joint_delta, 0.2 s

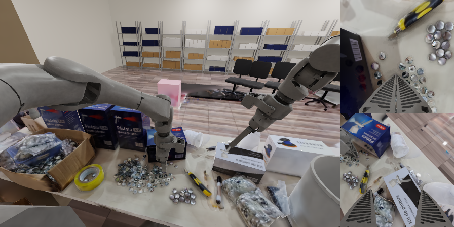R joints 3 -82 -80 -119 80 -76 14, 246 -292 223, 26 22 -94, 64 -77 0, 119. L joints -6 17 118 -86 -46 52 -40, 239 48 19, -1 0 -100, -100 8 1, 0. Base. Camera -229 25 635, 86 -1 -51, 0 -100 1

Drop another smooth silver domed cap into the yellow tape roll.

L503499501502501500502500 B500500500
